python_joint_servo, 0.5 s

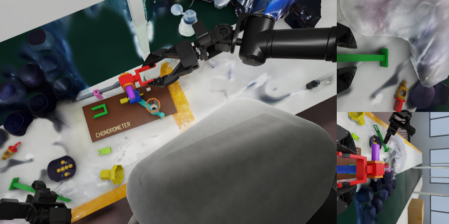R joints -71 -51 105 -93 -60 -21 36, 406 10 212, 0 96 -26, 100 0 0, 53. L joints 53 24 21 -122 66 8 47, 201 540 27, 43 58 -69, 81 -59 1, 32. Camera 145 34 873, 19 -7 -98, -34 -94 0
right.servo_j([-1.235, -0.892, 1.832, -1.632, -1.048, -0.359, 0.637])
right.gripper.move(0.053)
left.servo_j([0.929, 0.413, 0.361, -2.128, 1.153, 0.141, 0.822])
left.gripper.move(0.032)

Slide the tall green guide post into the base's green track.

right.gripper.move(0.012)
left.servo_j([0.908, 0.422, 0.359, -2.098, 1.157, 0.144, 0.810])
left.gripper.move(0.034)
